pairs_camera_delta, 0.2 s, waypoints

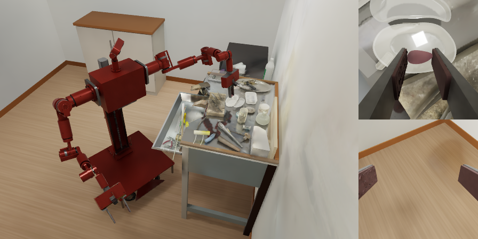R -330 550 1461, 50 87 1, -75 43 -51, 94. L 374 -176 1830, 17 83 53, -64 50 -58, 28. Base. Head 47 37. Camera 1142, 0 -75 -66

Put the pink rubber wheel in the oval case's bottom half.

R: position x=+0 y=+0 z=+0 | L: position x=+2 y=-4 z=+5 rotation rx=-0.3 ry=+0.0 rz=+0.0 grip=-23 | base forward=+0 left=+0 turn_left=+0.0 | head pan=-0.1 tilt=+0.0
